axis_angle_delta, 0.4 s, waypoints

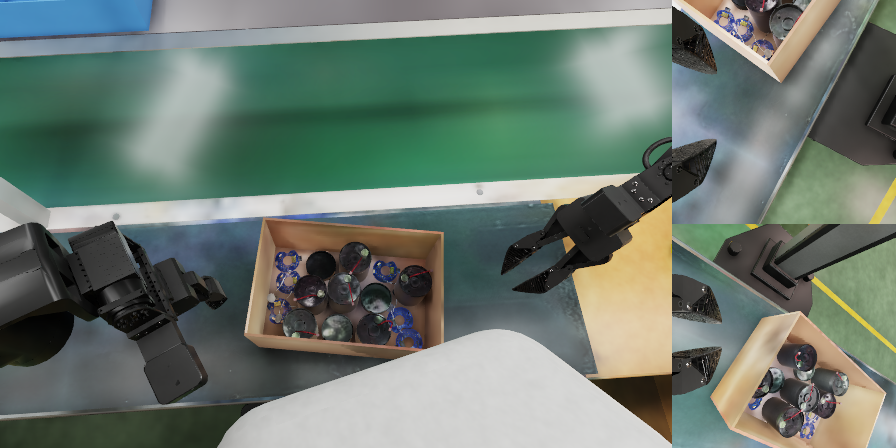R 311 -254 195, -26 54 -80, 91 42 0, 23. L 283 233 194, 0 0 -100, -45 89 0, 65. Camera 148 28 861, 38 -2 -93, -7 -100 0

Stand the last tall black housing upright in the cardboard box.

right position: 0.0 0.0 0.0; rotation: 0.08 -0.14 -0.99 0.5; gripper: 2.2
left position: 0.1 1.1 0.1; rotation: 0.09 0.02 1.00 2.1; gripper: 6.4
